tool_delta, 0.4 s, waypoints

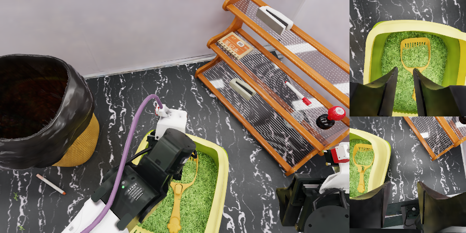R 229 446 65, 0 63 77, 100 0 0, 50. L -18 555 164, 15 75 65, 98 -2 -21, 30. Camera 743, -1 89 45, 100 1 0

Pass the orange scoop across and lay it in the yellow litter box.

R500500500 L494474389508506492501
